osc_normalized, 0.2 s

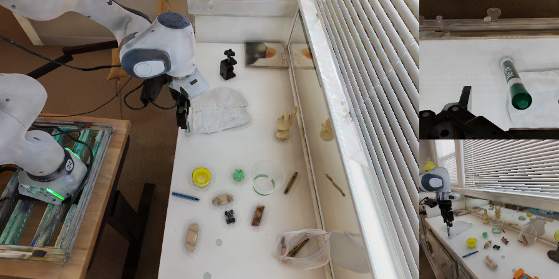R 397 190 102, 0 0 -100, -2 100 0, 88. Camera 519 -329 764, -5 55 -83, 100 8 0

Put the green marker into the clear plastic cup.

[0.000, 0.000, 0.000, 0.000, 0.000, 0.000, -0.09]
